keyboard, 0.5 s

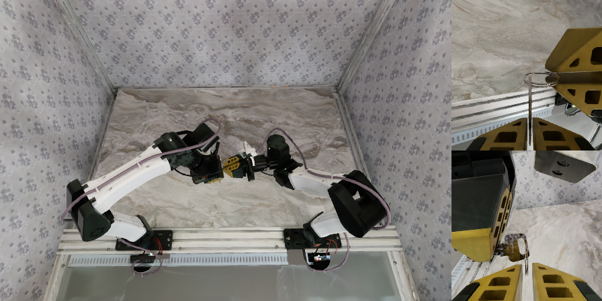R -5 757 373, -99 11 -11, -10 16 98, 5. L -32 746 333, 47 88 0, 87 -46 15, 1. Camera 947, -1 86 51, 100 1 0

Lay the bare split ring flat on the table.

R> d4 r6 w8 i2 q1 j4 x5 L> a1 r2 w6 i2 q1 l19 x1
